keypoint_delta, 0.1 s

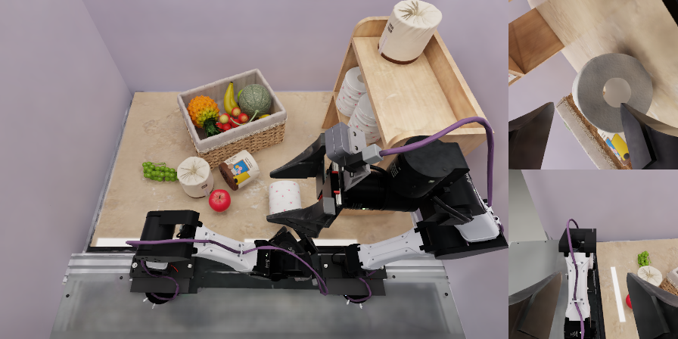R 31 400 176, -100 2 7, 7 0 100, 70. L 119 847 266, 51 56 65, -59 78 -21, 70. Camera 945, 0 88 48, 100 0 0

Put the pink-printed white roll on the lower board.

R500500500500500504500500495 L508508524498504497502497500
